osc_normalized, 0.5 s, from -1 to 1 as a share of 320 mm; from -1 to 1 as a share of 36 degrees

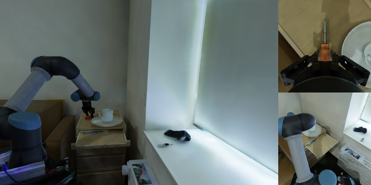R 667 441 66, 25 4 -97, 18 -98 0, 46. Camera -284 -845 508, 79 60 -14, 61 -79 2

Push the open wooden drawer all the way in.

[-0.015, -0.020, 0.264, 0.002, -0.004, 0.014, 0.04]
